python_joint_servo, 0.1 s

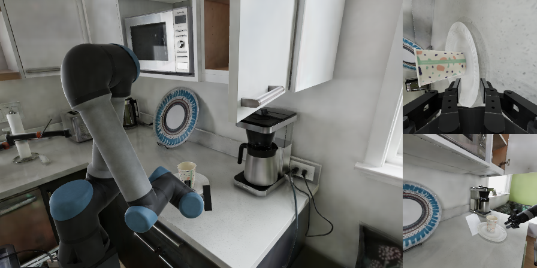R joints -246 -75 144 -122 -36 -43, 400 -87 48, 60 65 -48, -32 -35 -88, 30. Camera -190 -679 636, 71 61 -35, 64 -76 -3
arm.servo_j([-4.301, -1.311, 2.521, -2.136, -0.634, -0.754])
arm.gripper.move(0.030)

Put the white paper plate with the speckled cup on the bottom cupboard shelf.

arm.servo_j([-4.281, -1.275, 2.528, -2.200, -0.622, -0.727])
